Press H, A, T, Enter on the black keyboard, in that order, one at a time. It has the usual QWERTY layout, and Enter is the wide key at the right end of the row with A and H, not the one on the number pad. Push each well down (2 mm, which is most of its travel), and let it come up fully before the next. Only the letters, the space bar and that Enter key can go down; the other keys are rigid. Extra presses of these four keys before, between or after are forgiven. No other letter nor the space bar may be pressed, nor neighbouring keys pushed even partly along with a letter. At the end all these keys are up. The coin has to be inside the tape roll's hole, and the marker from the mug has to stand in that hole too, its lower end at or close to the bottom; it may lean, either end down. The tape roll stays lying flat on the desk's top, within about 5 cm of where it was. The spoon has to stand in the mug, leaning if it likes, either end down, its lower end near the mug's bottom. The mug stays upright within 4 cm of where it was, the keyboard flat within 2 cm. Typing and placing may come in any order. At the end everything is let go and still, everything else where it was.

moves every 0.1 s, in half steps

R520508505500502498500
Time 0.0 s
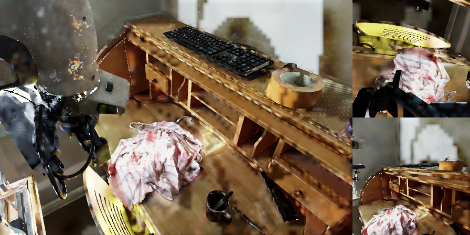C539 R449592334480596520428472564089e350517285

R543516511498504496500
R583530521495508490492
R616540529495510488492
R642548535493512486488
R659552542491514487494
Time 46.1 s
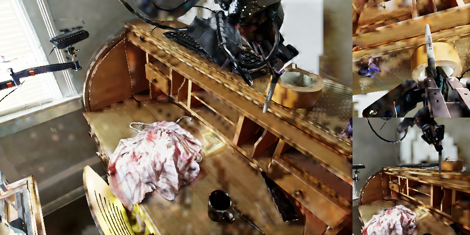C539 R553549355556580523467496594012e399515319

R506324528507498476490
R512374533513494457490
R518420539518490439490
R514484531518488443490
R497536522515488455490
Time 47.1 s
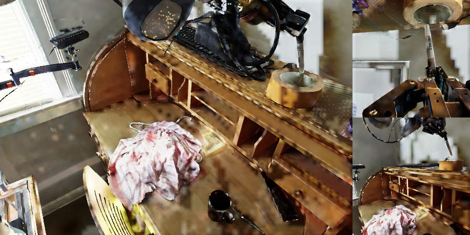C539 R560534362582547533462501592012e396514318

R472490504504494502490
R474494504502494502490
R482500503
R490504501
R498504498
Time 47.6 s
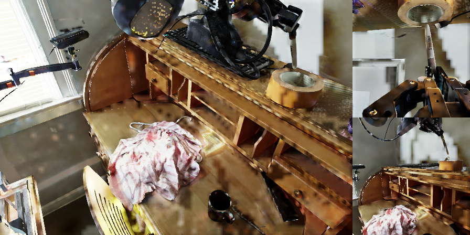C539 R556533363581547536459500591012e394513315

R504504498
R506502498
R506500500
R506498500
R506498500
R506498500
R506498500
R506498502
R506498502
R514520505
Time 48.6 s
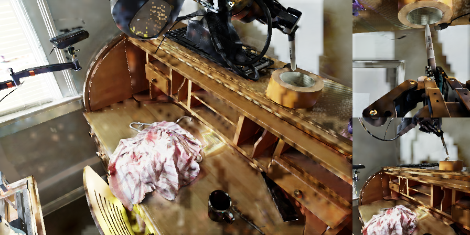C539 R556534362580548537459500591012e394513315

R522542507
R531558510
R537564512
R543560509
R545556509500504496490
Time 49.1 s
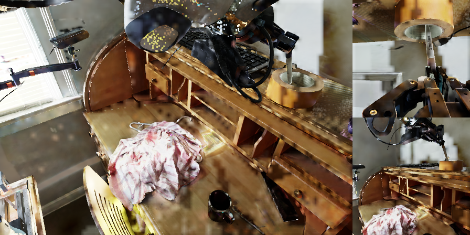C539 R560545365578549538457499590012e398514320

R545548509500506496490
R543544507502506496490
R534526502502506494490
R526512496502504494490
R518500493502504496529
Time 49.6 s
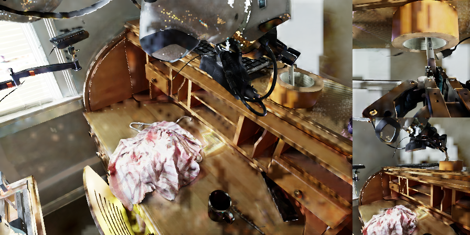C539 R564552367579549537457500591012e402517325

R511498491502504496529
R509498491502504498528
R507498492502504498518
R500476492500504498509
R492454497
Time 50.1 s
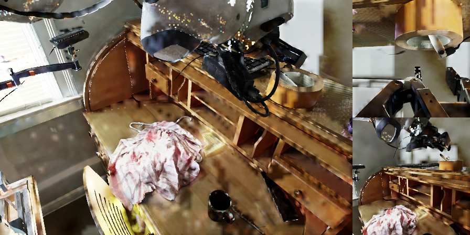C539 R565550366580548536458501591040e402517325

R462452532492496498500
R432456566488488499500
R406480608480480499492
R390506633476474499492
R393536643470468498486
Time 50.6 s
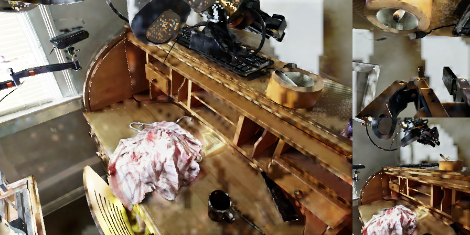C539 R556543384578550538449515585031e398515324

R401552646466462496491
R415564646464460494484
R427568647459456492490
R433568646459458490485
R439568648461462492492
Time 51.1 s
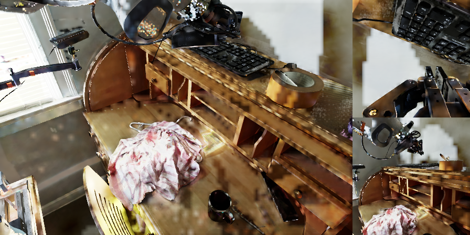C539 R541554413569555546430534563008e397516329

R439558652466470494490
R437548654472474494500
R434538656480482495495
R432532657486490499500
R433526646492498500500
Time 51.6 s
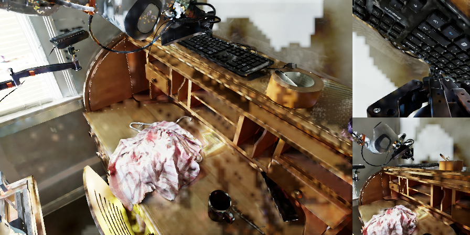C539 R528562444563559549423545545000e398520340

R436520636494502500500
R454514603496506500500
R469510576496506500500
R488504539496508500500
R501498512496508500500
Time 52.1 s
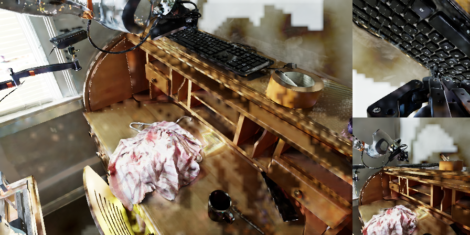C539 R518566463563560550422545544000e397524349

R506496496496508500500
R503496492498508500500
R502498492498506502500
R498500494498506502500
R496500496
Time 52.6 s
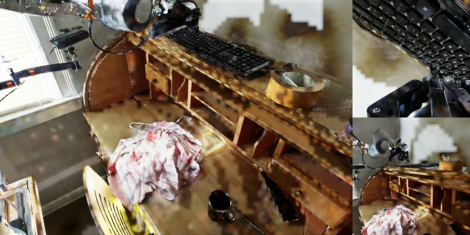C539 R519565462564560548423546545000e397525350

R498500498
hold
hold
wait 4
R496508498
R494518498
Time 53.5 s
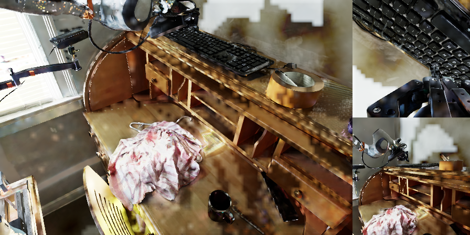C539 R519565462564561547424545546000e396525350

R494518498
R494514498
R494510496
R494506494
R494504494
R494504494
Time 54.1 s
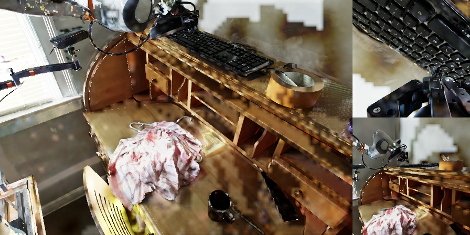C539 R519567462564561546424546546000e396525351

R494504496
R494502496
R496498496
R496496496
R496496496
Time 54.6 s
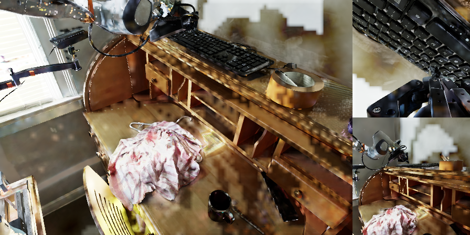C539 R519568462564560547424546546000e396525351

R496496496
R496498498
hold
hold
hold
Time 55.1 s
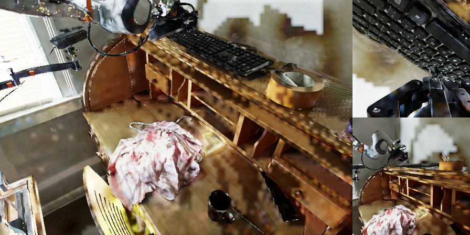C539 R518567461564561547424545546000e396524350

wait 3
R502512502
R502524502
R502536502
R502542504
R502534506
R502524508
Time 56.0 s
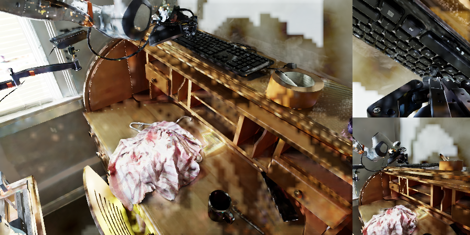C539 R518571461564560547424545546000e396524350

R502522506
R502522506
R502506506
R502490506
R502476506
R502464506
R495460518
R488460527
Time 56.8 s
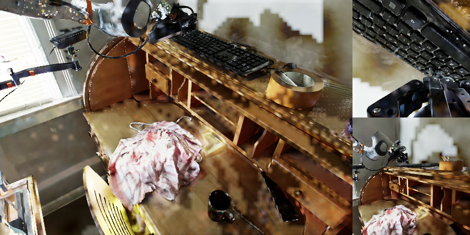C539 R517568462564560548424545546000e395524350

R465470554
R451482577
R443490590
R448496597
R467502580
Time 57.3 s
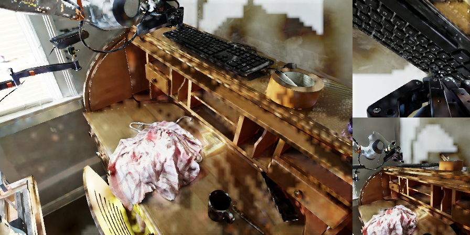C539 R505567475562561549422544544000e392525354

R486506561498506496500
R504502536498506496500
R515496519498506496500
R519490511498506496500
R516488507
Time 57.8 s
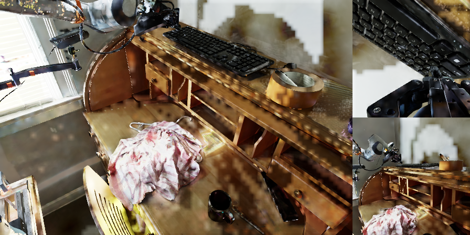C539 R503569480563561548423545545000e391528358

R514488507
R511490509
R507494510
R502498506
hold
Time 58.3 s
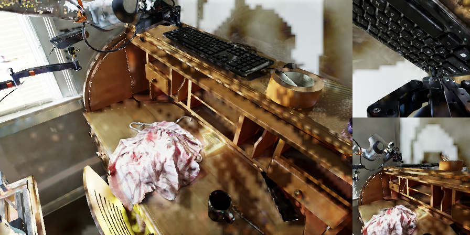C539 R504567481565560547424546546000e391530360

hold
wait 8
R498512498
R498524498
R498538498
R498546500
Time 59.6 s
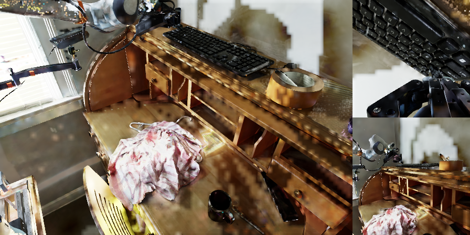C539 R504570481564561546424546546000e391530360

R500538502
R500524504
R500520502
R500522502
R500504502
R500490502
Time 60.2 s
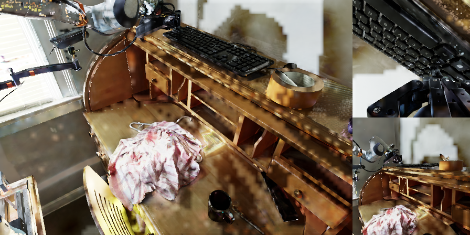C539 R504571481564561546424546546000e391530360

R500476502
R500464502
R515458489
R532458474
R563470450
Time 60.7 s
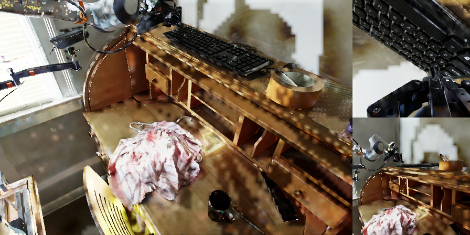C539 R507567480565560546425546547000e392530359

R586480431
R578494437
R561502452500494502500
R529500478500492502500
R506496498502490502500
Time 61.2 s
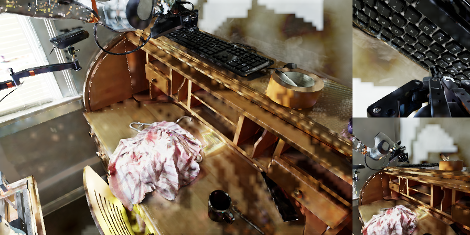C539 R520568468566561544425546548000e397529357

R494492506502490500500
R493490508504492500500
R496488506504492500500
R498488502502494500500
R500490500
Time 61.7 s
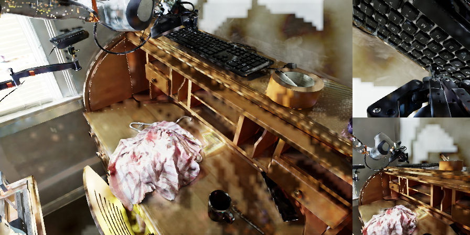C539 R519568470565561546424546546000e398529357

R500492498
R498496500
hold
hold
hold
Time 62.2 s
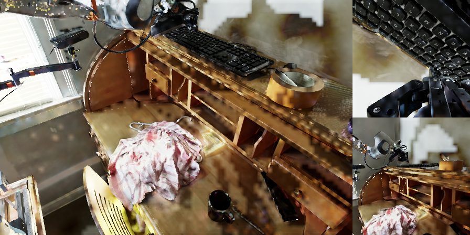C539 R519567470564561547424546545000e398529356

hold
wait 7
R500512500
R500524498
R500534498
R500540500
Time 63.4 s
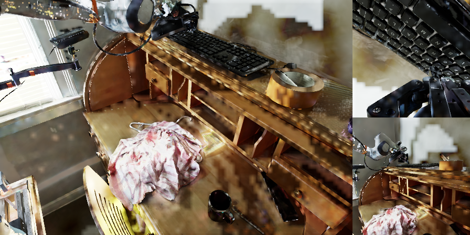C539 R519570469564561547423546545000e398529356

R498530504
R498522506
R498522504
R496522504
R498506504
R498490504
R498478504
R498466504
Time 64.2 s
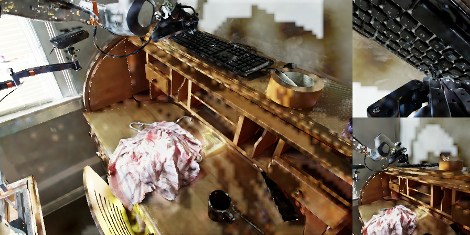C539 R519570469565560547424546546000e398529356

R505460490
R512458475
R532466438
R548474407
R558486376
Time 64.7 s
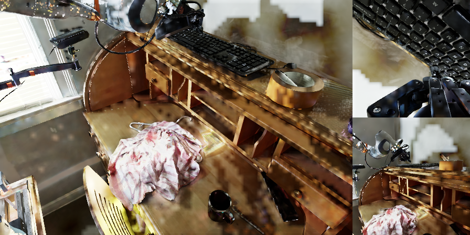C539 R525566461565560546425546546000e399527353

R559492360
R552494367
R543492379
R525498412
R510502439
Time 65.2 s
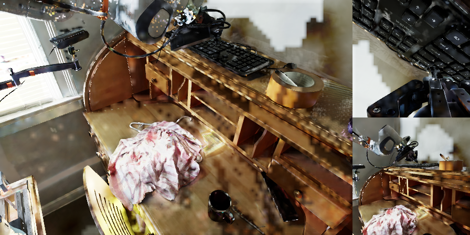C539 R537567438565561545424546547000e402523343

R498500470
R491498489
R490492497
R492488498
R494486496
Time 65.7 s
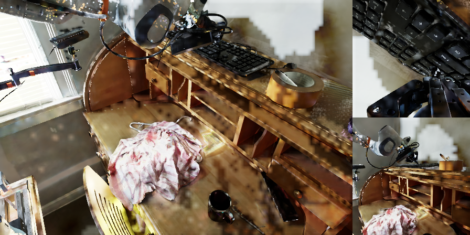C539 R537569436564561546424546546000e402522342

R496486494
R498488494
R498492496
R498496498
hold
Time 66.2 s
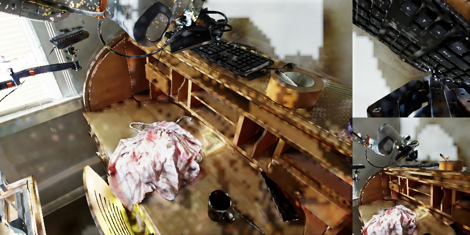C539 R536567435564561547424546546000e402521340

hold
hold
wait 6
R502512500
R502524500
R502534500
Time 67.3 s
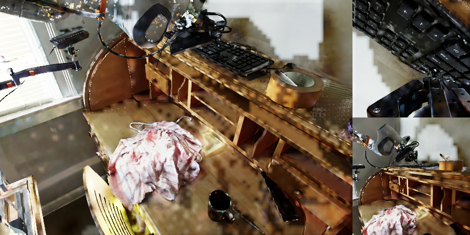C539 R536568435564561547424546546000e402521340

R504542502
R504532502
R506522502
R504522502
R504522502
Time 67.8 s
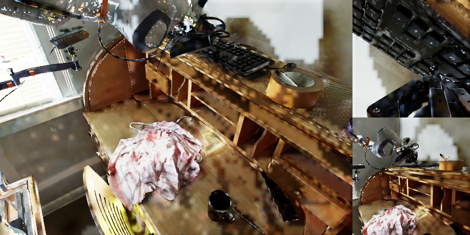C539 R536570435565560547424546546000e402521340

R504508502
R504494502
R504480502
R504468502
R493450490
R483436479496498502500
R468438432486494503500
R453448389474490504500
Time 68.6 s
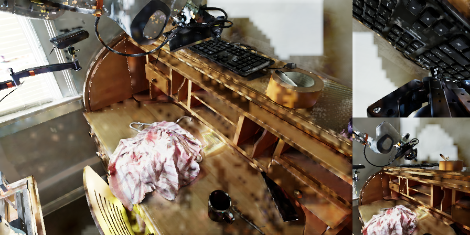C539 R535563432564560547424548544000e400519336

R440462347464484504500
R429476322460482504500
R428496312458480507500
R430514310458478507500
R449548317460478506514
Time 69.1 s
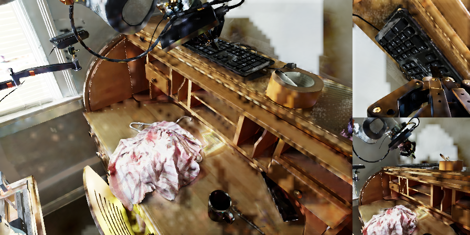C539 R528560402559571538419555523002e391512318

R467572324462478504500
R490602340466480504505
R505618353468482504495
R520630373472484504500
R533632388476486503500
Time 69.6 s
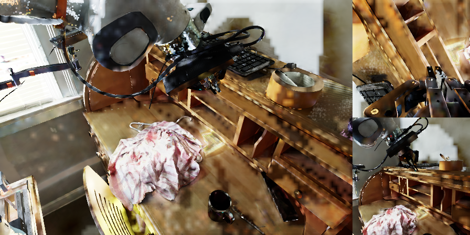C539 R527580373552580529416554501008e388511310

R546634401480488501509
R560640408480488499509
R569642414480490499510
R575646415480490499500
R581646417478490499507
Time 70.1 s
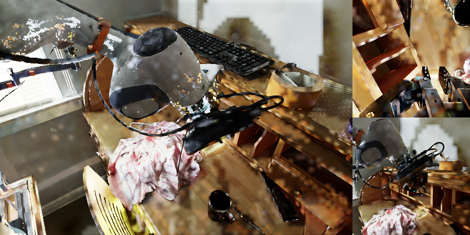C539 R534607356547585524415551488021e397514318

R585644419478490497500
R591640424476488499508
R596640428476486499500
R600640432472482502507
R602642434470480502500
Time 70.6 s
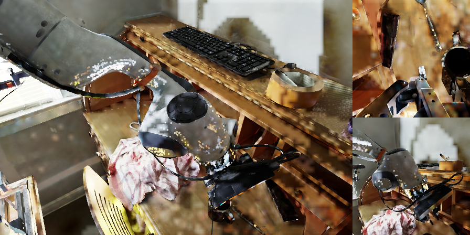C539 R544636340543589515416546472031e415525331

R608642439460470506500
R613644445451460511500
R610634465449458515500
R607626481451460515500
R594600496465472510500
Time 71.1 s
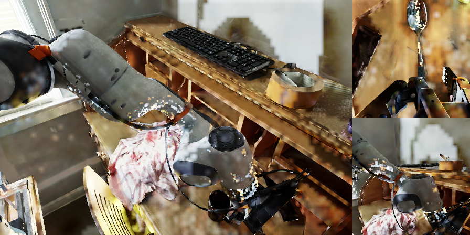C539 R557662331534594499422528444032e433544338

R582576503478482505500
R562542502488490503500
R546514499492494502500
R532494500
R524486501
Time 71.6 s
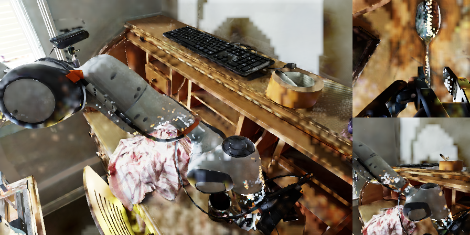C539 R564671331533594495425523438032e440555341

R520484501
R516488501
R514492499
R510498499
R506502500
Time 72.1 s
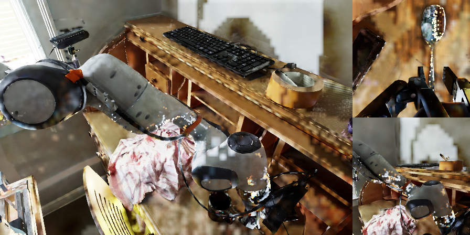C539 R566669331532594495426522436032e440556340

R502504500
hold
hold
hold
hold
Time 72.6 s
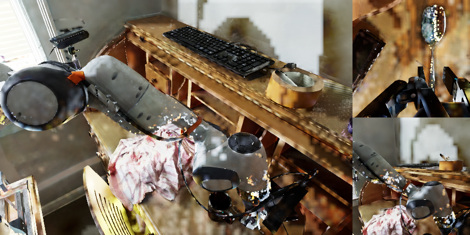C539 R566670331532594494425521437032e441557340

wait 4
R498518502
R498538502
R500552502
R504562504
R510560503
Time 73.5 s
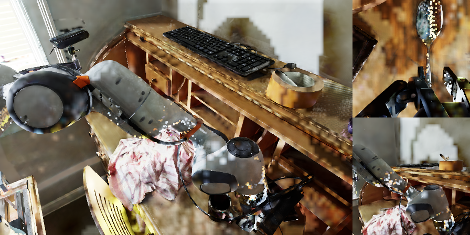C539 R564675331530595493425519437032e442559341

R516554503504500494500
R516536503504500494500
R516522503504502494500
R514510505504502496468
R510510507506500498468
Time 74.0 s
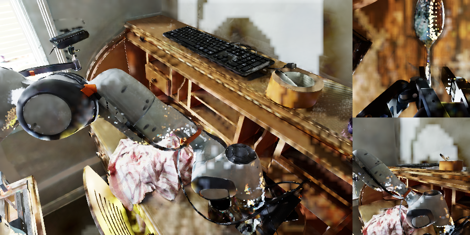C539 R565680330532595492425520437024e443563341

R510510507504500498471
R508510505504500498481
R506510506504500498491
R504510504504500498492
R502510504502498498492
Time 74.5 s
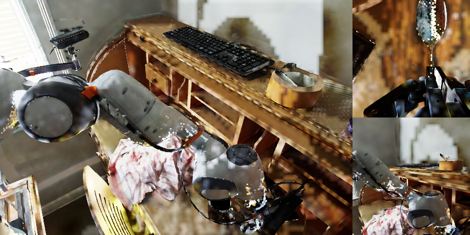C539 R567680331533594494425522438009e444563340

R500510502
R498510502
R496510500
R496510500
R496488500
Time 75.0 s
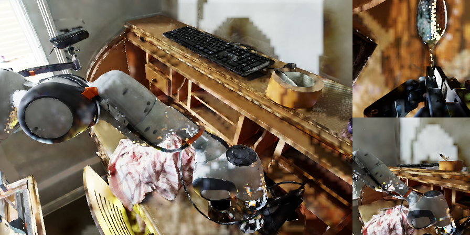C539 R567680331533594494425523438008e444563340

R496466500
R494442502512510505492
R494416504527520508492
R490418505549538517492
R486428507568552524492
R476424507578562529492
